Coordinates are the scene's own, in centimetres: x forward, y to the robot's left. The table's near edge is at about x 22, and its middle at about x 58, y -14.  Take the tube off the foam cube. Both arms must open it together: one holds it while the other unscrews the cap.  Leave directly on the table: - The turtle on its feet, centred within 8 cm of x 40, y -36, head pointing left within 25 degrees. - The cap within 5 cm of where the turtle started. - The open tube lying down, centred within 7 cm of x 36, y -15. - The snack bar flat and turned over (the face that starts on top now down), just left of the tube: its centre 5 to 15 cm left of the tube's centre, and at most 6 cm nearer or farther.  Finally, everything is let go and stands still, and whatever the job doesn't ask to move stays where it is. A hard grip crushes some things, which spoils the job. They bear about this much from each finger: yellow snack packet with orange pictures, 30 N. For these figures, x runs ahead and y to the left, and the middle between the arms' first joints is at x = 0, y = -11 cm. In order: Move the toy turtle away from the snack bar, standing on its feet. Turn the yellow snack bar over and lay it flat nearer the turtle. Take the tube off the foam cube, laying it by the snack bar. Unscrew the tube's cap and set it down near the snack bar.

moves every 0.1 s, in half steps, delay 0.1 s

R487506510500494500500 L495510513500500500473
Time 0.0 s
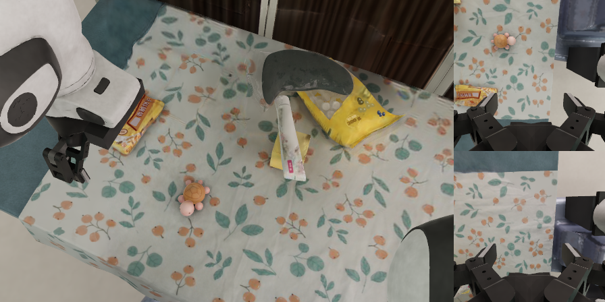C562 R571647273499600499458498409085e523562166 L455648325499600499462499407085e410561217

R476512520500488500500 L488520527500502500473
R442530546500470500500 L477544561500502500477
R411548571500454500500 L464568589499504498487
R383566591501440502500 L456586610498506501500
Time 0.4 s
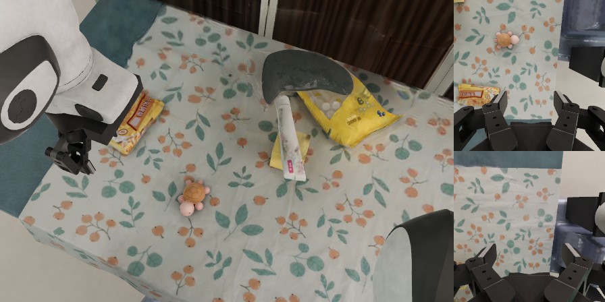C562 R566649278500600499468499405085e526561169 L454650331501600501462501407058e412559222

R367578600499434503500 L451596619496508502500
R363582604499430503500 L453598625495508502500
R364582606499428503500 L455596628495508502500
R366580611497428503500 L454594631495508504500
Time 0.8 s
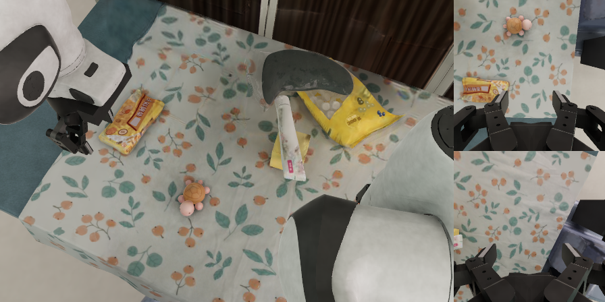C562 R546660292501600501503501400085e532556180 L447663346503600500460501408058e417555239

R365578614497428503500 L455594633497508503500
R366580616497430503500 L455594633497508503500
R367584618495430504500 L457596632496508502500
R370592614495428502500 L459598631496508500500
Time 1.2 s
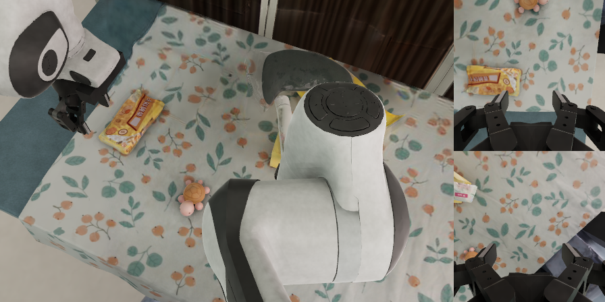C562 R526670307501600501538501408085e534554201 L440675363501600500458501409058e423555260

R376596614496428502500 L460598630497508499500
R385602609497430499500 L459600633497506499500
R391602604497434499500 L459600633497506499500
R396606600498436501500 L459600633497506499500
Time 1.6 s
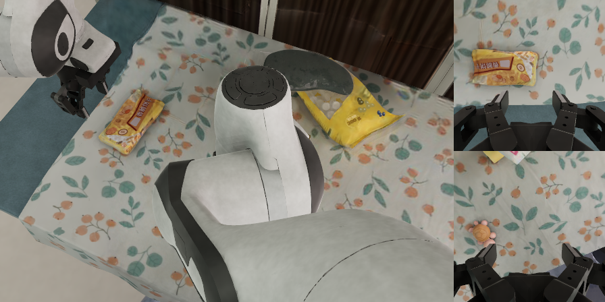C562 R507683322501600501568500427085e533558224 L434687379502600499455500410058e428560281

R399606597498436501500 L459600633499508498500
R402608593498438501500 L466584614499506498500
R405610591498440501500 L475570595499506498500
R423592577498450501500 L490548564
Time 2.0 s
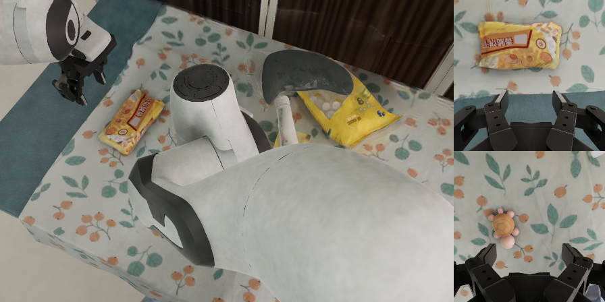C562 R493697333501600501587500451085e531566243 L427699394502600498454499411058e430569296

R440574562498462501500 L500528539
R464546543498476501500 L506514524
R482524528500486500500 L506508513
R492508517500492500500 L504506509
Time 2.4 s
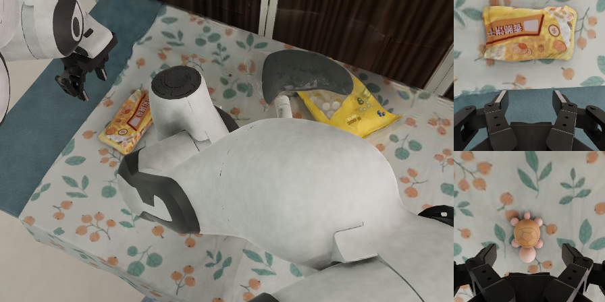C562 R486706340500600500593500464085e528574253 L427701399501600499453499412058e431573302

R497502508 L503506507
R497500503 L502508505
L501506502
R500504500 L500504500
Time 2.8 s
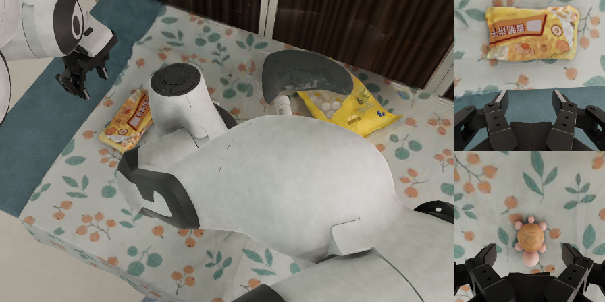C562 R486706341500600500594500465085e528575255 L427702400502600499452500412058e430573302

R499504498 L502502499
R502504499
hold
hold
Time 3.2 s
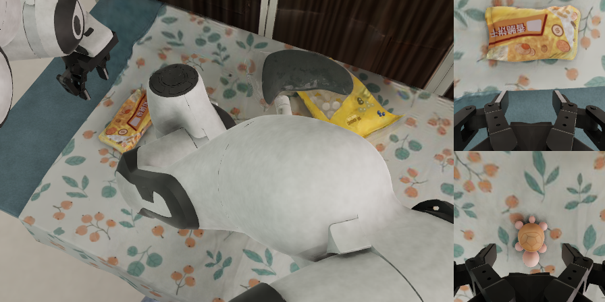C562 R486706341500600500594500466085e528576255 L427702400503600498452500412058e430574303

hold
hold
hold
R501510497500502500488
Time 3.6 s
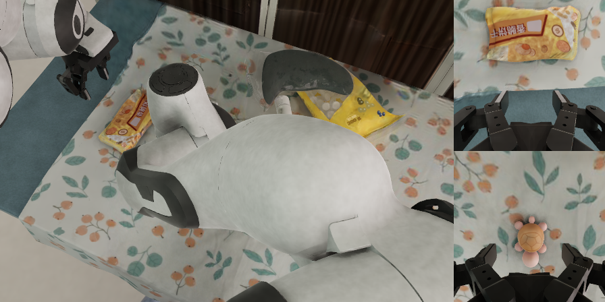C562 R486706341500600500594500466085e528576255 L427702400503600498452500412058e430574303

R503522497500504500488
R502546495500506500491
R502566495502508499500
R502568499503508501500
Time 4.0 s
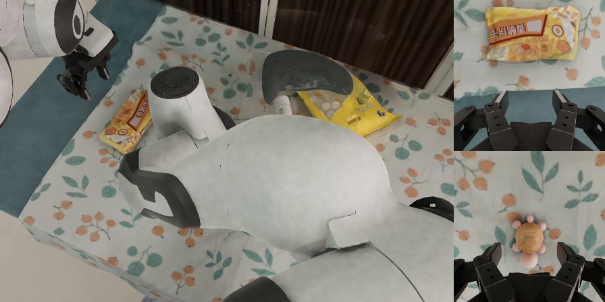C562 R486710340500600498594499466073e528578257 L427702400503600498452500412058e430574303

R502564504504506500500
R501546506504506500500
R500530509506506499500
R498514510506506499500
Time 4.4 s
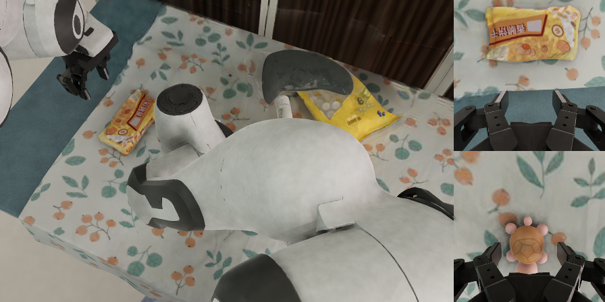C562 R486719339500600497594499466073e528581260 L427702400503600498452500412058e430574303

R498504510506506499500
R498502510506506499460
R498502510506506499460
R499504507506506499460
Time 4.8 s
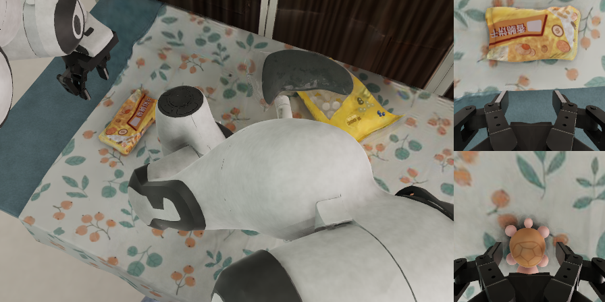C562 R486719339500600497594499466060e528582261 L427702400503600498452500412058e430574303

R499504507506506499460
R500504504504504498460
R501504502504504498460
R499492503504502498464
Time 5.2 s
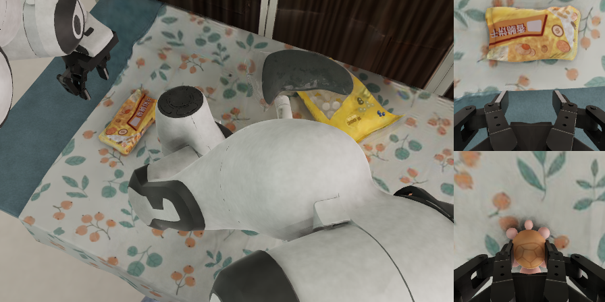C562 R486719340500600499593500464036e528582261 L427702400503600498452500412058e430574303

R499480503504502498464
R500452500502502499464
R500424500
R503416497
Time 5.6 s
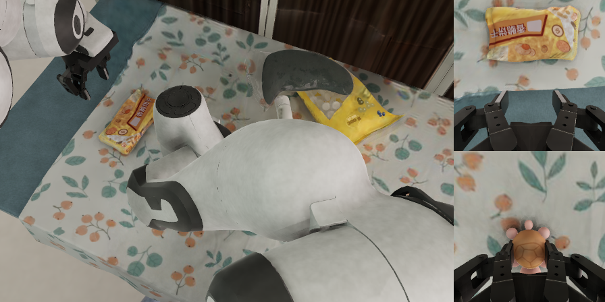C562 R486717341500600500593500464036e527581260 L427702400503600498452500412058e430574303

R502418490
R501442484
R499464478
R500480476495502502490
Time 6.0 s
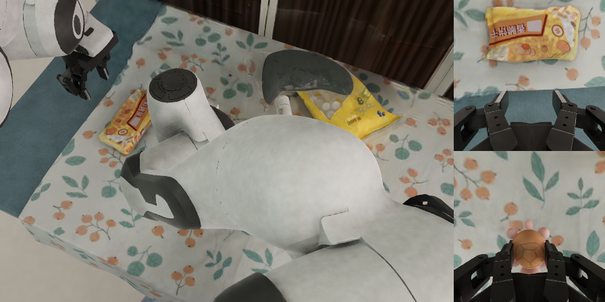C562 R486708343501600503593500464036e528577256 L427702400503600498452500412058e430574303

R500488476495502502490
R500488476495502502490
R501488478495502502490
R502486479
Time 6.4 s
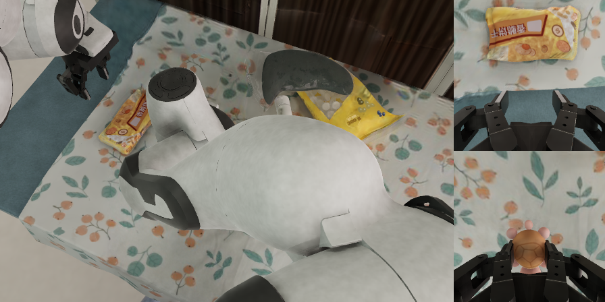C562 R486708342501600501593500463036e528576256 L427702400503600498452500412058e430574303

R502488486
R503490492
R503496497
hold
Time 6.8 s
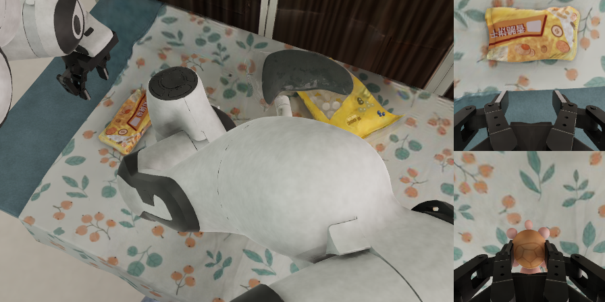C562 R486706340501600500593499462036e528575254 L427702399503600498452500412058e430574303

hold
R499504503
R499502503
R497502503
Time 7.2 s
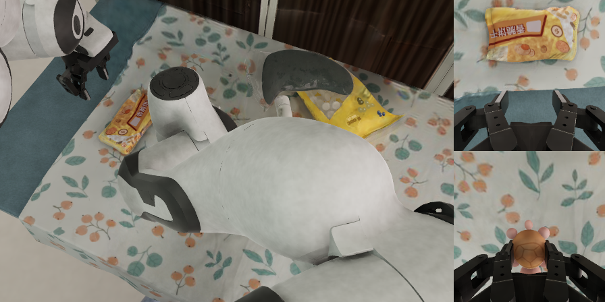C562 R486706340501600500593499463036e528575254 L427702399503600498452500412058e430573303

R497502503
R497502503
R497502503
R497502503
R499502503
R514502496500508500490
R529500487500516500490
R569496464500536500490
R609490444502554499490
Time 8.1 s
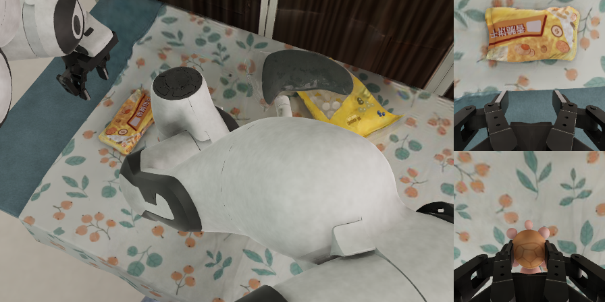C562 R489707339500600498591500458036e530574253 L427702399503600498452500412058e430573303

R641482425504570498490
R662476411504578498490
R666472400505582498490
R664472397505584496490
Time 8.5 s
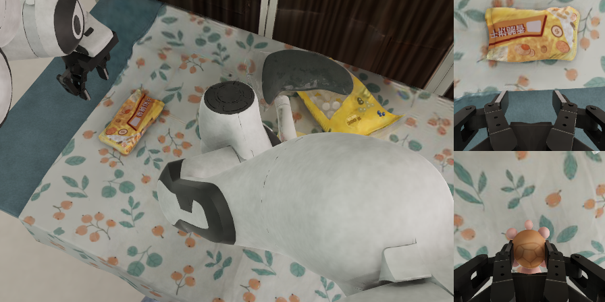C562 R510707329499600497571499429036e535568246 L427702399503600498452500412058e430573303

R661476396505584496490
R658478397505584498490
R655484401505584498490
R653488402505584498490
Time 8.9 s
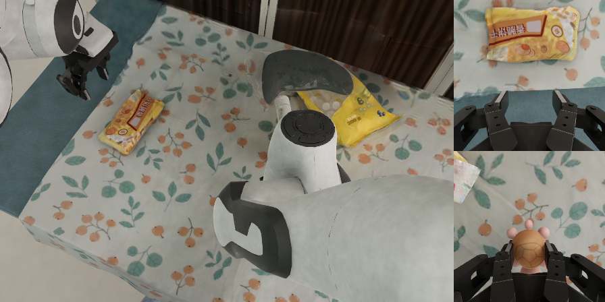C562 R535705315499600497536498407036e540562235 L427702399503600498452500412058e430573303

R652492404505586498490
R650496405505586498490
R649498408505584496490
R646500411505582496490
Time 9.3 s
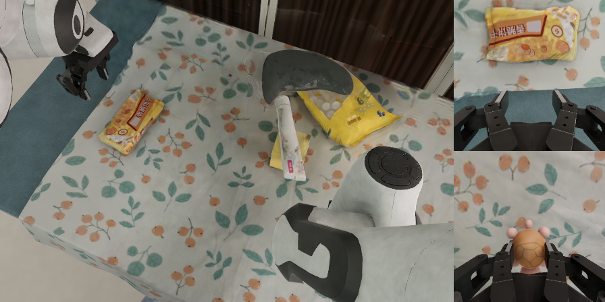C562 R560706301499600497495497400036e544559228 L427702399503600498452500412058e430573303

R619514428505570496490
R593528444505556498490
R549548469505536498490 L498516501
R521566488505522498490 L497530499
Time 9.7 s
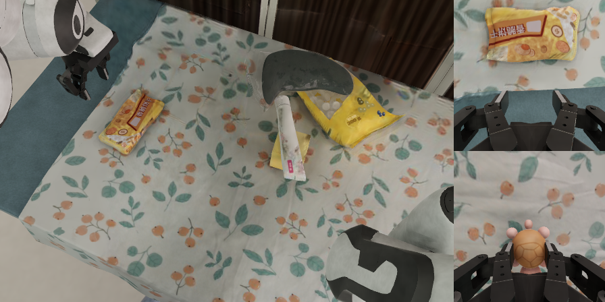C562 R577709291499600499465498406036e548559227 L427702399503600498452499412058e431574303

R504564500503512497490 L497558499
R500556504501508497490 L496582502
R499536507501506497490 L500588504
R500520513 L505586506
